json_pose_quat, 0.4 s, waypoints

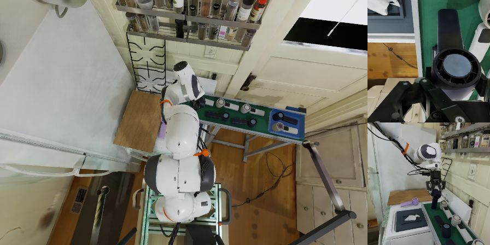R 567 -75 223, -9 -35 -93, 98 -19 -2, 56. Camera 132 -7 1152, 31 3 -95, 6 -100 -1
{"arm": {"position": [0.567, -0.075, 0.223], "rotation": [0.108, 0.757, 0.627, -0.150], "gripper": 0.056}}

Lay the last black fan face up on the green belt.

{"arm": {"position": [0.566, -0.075, 0.212], "rotation": [-0.014, 0.764, 0.645, 0.012], "gripper": 0.016}}
